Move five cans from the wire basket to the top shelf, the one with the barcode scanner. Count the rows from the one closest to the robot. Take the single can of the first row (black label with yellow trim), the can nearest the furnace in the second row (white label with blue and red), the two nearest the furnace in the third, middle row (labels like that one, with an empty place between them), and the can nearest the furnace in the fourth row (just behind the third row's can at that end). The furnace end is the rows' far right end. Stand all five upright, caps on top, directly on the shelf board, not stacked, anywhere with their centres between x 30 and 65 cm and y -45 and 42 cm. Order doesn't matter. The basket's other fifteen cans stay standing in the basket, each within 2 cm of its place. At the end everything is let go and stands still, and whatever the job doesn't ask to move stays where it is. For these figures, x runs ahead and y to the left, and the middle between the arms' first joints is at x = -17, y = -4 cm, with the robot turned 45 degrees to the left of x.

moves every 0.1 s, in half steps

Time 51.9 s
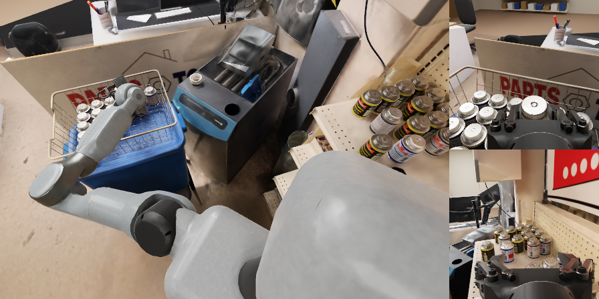C561 R674605244503527596600501496090e599628144 L384691435448554566580503560044e389652301

L503486505
L503488505
L503490505
L502492503
L502494503
hold
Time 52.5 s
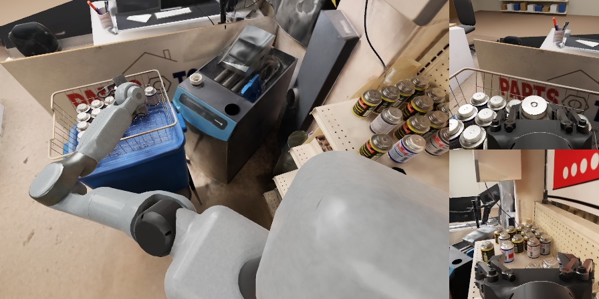C561 R674605244503527596600501496090e599628144 L384690435448554566580503560044e389651302

hold
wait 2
L510488508503504501490e499496503
L543456532506514501490e501480516
L594410563512528504490e503458537
L653368586516542506490e507436555
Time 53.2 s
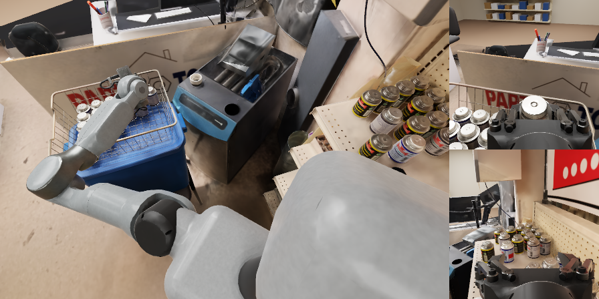C561 R674605244503527596600501496090e599628144 L397677444457548576587501549044e389646306

L713348590517554508490e516420571
L776338577517566508490e528410582
L680406537511542505490e520446549
L712414513509548506490e530446552
L814404489507572510490e553424577
